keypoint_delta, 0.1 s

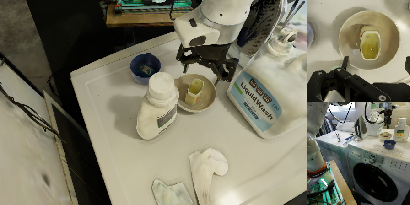R 125 461 318, 0 100 0, 87 0 -49, 84. Camera 595, -1 89 46, 100 1 0

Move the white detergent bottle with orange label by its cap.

R483416496500501492500501511
